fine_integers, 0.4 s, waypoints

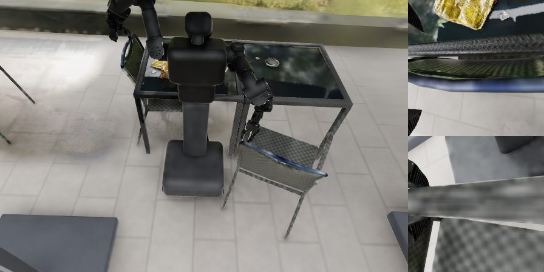R -217 -342 -98, -20 28 -94, -35 -92 -20, 36. L 404 541 221, 32 -14 -94, -2 99 -15, 94. Camera -1376 -23 1299, 64 -2 -76, 1 -100 4
-21732,-34179,-9802,-28341,4731,3621,3597,40394,54103,22064,-677,28093,-2077,9440

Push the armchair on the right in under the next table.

-22295,-34518,-9728,-28436,4649,3821,8700,40403,54090,22068,-690,28079,-2084,9426
